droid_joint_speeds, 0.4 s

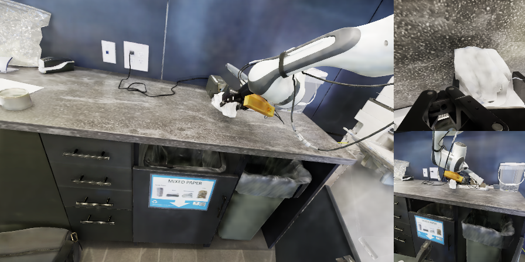R joints -32 56 35 -92 -13 169 -4, 812 10 71, 52 30 -80, -6 95 32, 68. Camera 121 341 391, 81 -25 -53, -18 -97 18

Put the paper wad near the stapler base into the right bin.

[-0.01, -0.03, 0.00, -0.05, 0.02, 0.03, -0.02, 0.68]
